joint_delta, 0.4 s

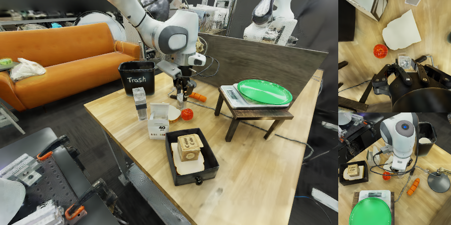R joints 13 45 -19 -94 20 137 2, 682 -52 70, 0 0 -100, 32 95 0, 49. Camera 197 -385 445, 59 50 -63, 65 -76 1

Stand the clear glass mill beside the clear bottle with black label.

R499501499506498491501471
